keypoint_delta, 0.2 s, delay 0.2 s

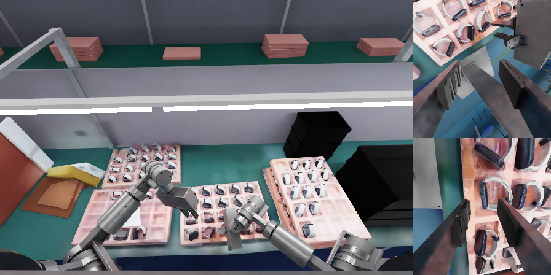R 95 1010 322, -9 97 21, -11 -21 97, 32. L -69 848 339, 44 87 -22, 81 -49 -33, 43. Base. Camera 1116, 0 73 69, 100 0 0

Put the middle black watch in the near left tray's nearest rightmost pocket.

R497527513507500494501506485 L500500500496502502504498499 B500500500
